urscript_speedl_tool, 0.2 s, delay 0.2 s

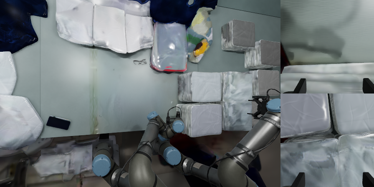R 949 693 -85, 0 100 0, 12 0 99, 87. L 587 1022 -215, 47 88 -1, 2 0 100, 88. Camera 1081, 23 97 1, 97 -23 0

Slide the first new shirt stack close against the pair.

speedl(in_tool([0.000, 0.000, 0.000, 0.00, 0.00, 0.00]), a=5) # right
rq_move(0) # right
speedl(in_tool([-0.009, -0.002, 0.004, 0.00, 0.00, 0.00]), a=5) # left
rq_move(0) # left
